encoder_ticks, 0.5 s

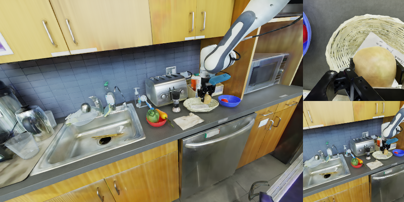R joints -24 22 16 -126 -18 147 9, 545 -78 78, -1 -6 -100, 6 100 -6, 61. Camera 77 559 451, 82 -38 -43, -46 -88 -12
1775,2302,2229,614,1842,3716,2150,61

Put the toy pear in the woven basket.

1780,2347,2227,628,1839,3743,2162,21
